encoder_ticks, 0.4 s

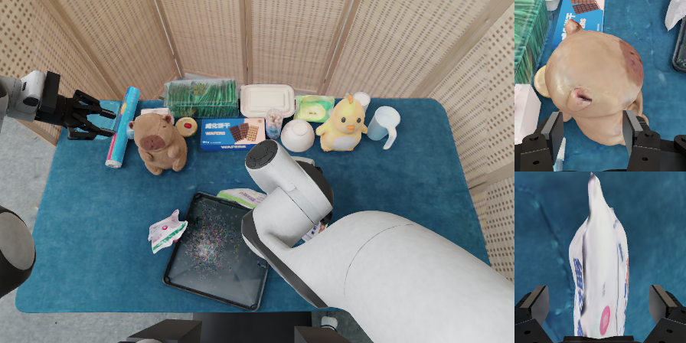R joints 11 7 10 -139 -26 125 15, 400 -166 110, -16 -43 -89, -31 -84 45, 76. L joints 12 31 20 -95 -52 98 86, 613 394 204, 12 -70 -71, -99 -16 0, 45. Camera 242 -30 869, 35 2 -94, 4 -100 0
2177,2132,2158,464,1752,3469,2224,76,2183,2403,2272,964,1457,3164,3031,45

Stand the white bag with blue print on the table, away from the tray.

2177,2132,2158,464,1751,3469,2224,34,2183,2403,2272,964,1457,3164,3031,45
